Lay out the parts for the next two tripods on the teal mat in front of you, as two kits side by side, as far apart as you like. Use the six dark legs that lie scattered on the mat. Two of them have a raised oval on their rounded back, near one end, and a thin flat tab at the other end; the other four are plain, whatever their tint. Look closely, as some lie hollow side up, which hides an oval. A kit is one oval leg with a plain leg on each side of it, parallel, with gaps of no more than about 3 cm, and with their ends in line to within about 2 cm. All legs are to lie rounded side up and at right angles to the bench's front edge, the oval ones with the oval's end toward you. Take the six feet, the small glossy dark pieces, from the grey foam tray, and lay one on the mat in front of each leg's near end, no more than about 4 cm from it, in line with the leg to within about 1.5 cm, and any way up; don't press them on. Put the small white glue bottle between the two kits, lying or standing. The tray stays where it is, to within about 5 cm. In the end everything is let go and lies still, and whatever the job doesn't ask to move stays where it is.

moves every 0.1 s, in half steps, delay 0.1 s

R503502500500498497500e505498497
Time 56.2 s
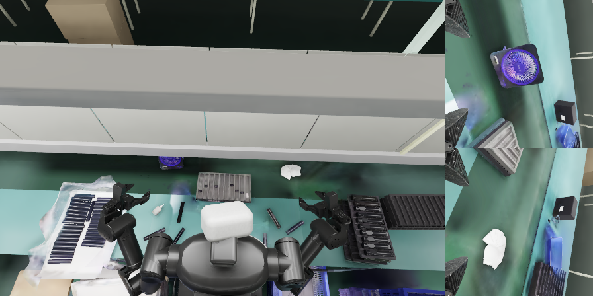C559 R612804362472558576594500534092e573796262 L393803370533557575591501459093e416793259

R511504499497496489500e518494489
R522510496492490476500e538488478
R528514496488484465500e558480468
R534520495485478457500e573470461
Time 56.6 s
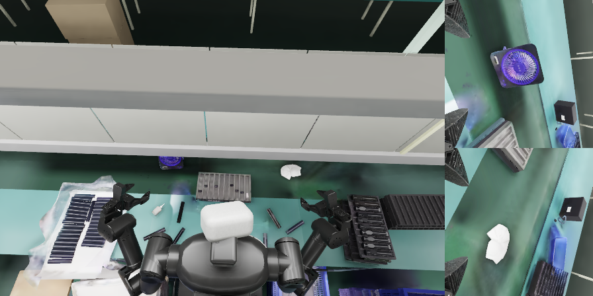C559 R617805362478565572591487540092e580793258 L393803370533557575591501459093e416793259

R532526497482470451500e584458457
R528532496477464447500e594444458
R518538495476456446500e598432459
R507546493476448446500e599418465
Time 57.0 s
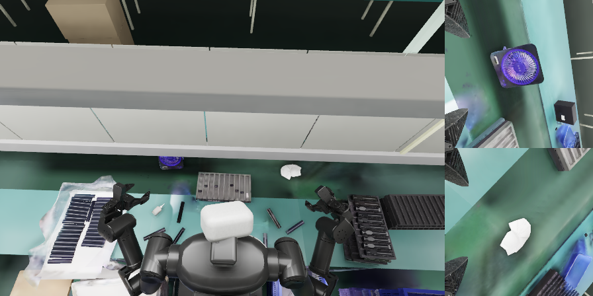C559 R623809362489580559567463564092e598782251 L393803370533557575591501459093e416793259

R495560488473444449500e596408473
R482572478470440452500e591400488
R470582468469436459500e584396502
R462590453468436466500e572396516
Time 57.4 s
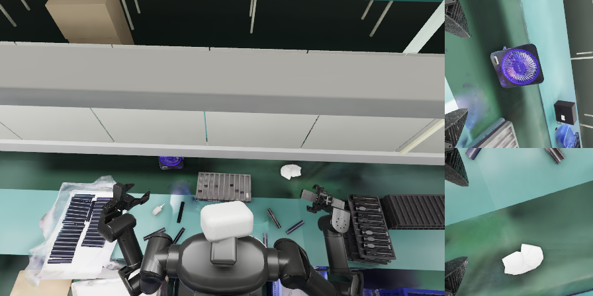C559 R620821360498591541519460590092e616764249 L393803370533557575591501459093e416793259

R460594437466436472500e563400529
R459594423465438479500e550406540
R463588413467444486500e539416546
R468580407468450490500e530428548
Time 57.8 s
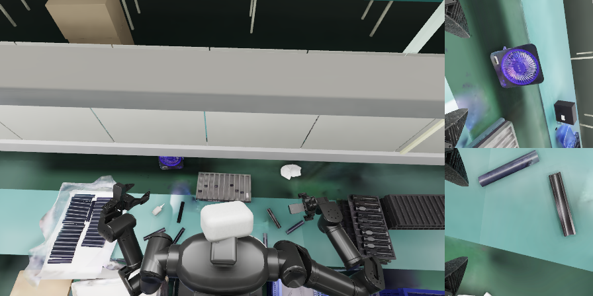C559 R611838347499598519472481594092e627746255 L393803370533557575591501459093e416793259

R475568408471458493500e521442548
R483552420474466496500e514456542
R488536436480476498500e508470534
R496520462489486498500e504482520
